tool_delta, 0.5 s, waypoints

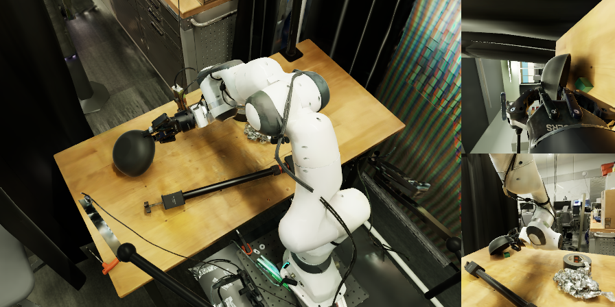R -280 1096 804, -90 9 -42, 8 100 4, 32. Camera 1210, 0 83 56, 100 0 0

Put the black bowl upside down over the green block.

R493530483473499501536
